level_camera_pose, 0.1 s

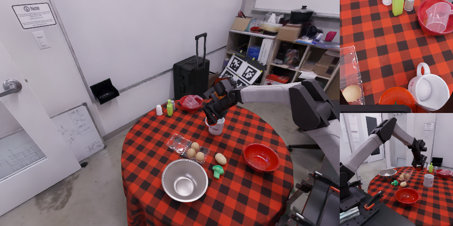R 200 609 672, -39 80 45, 71 -5 70, 56. Camera 761, -3 63 78, 100 5 0
R550652418461580545571495570056

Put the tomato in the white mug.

R558652432469576557587499549053
